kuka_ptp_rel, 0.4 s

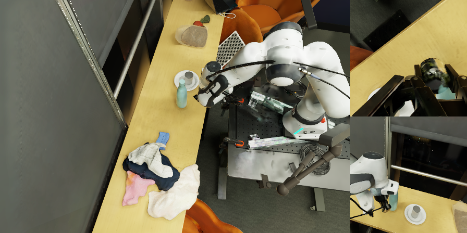R joints 14 39 -18 -130 46 171 -6, 507 -120 155, 9 -9 -99, 63 77 -1, 37. Camera 520 635 1394, 9 -44 -89, -99 -17 -1

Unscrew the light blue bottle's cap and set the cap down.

PTP_REL {A1 -2.53, A2 11.69, A3 4.01, A4 8.84, A5 3.81, A6 3.38, A7 5.26}
GRIP(0.0)
